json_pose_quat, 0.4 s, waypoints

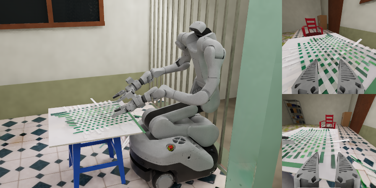R 496 -378 41, 88 10 -46, 11 -99 1, 82. L 583 -107 39, 77 -39 -50, -45 -89 0, 91. Camera 1017 1619 835, -33 -88 -34, -94 35 0
{"right": {"position": [0.496, -0.378, 0.041], "rotation": [0.025, -0.852, -0.052, -0.520], "gripper": 0.082}, "left": {"position": [0.583, -0.107, 0.039], "rotation": [0.116, 0.842, -0.201, 0.487], "gripper": 0.091}}

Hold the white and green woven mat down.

{"right": {"position": [0.504, -0.377, 0.020], "rotation": [0.025, -0.852, -0.052, -0.521]}, "left": {"position": [0.583, -0.107, 0.021], "rotation": [0.115, 0.842, -0.199, 0.488]}}
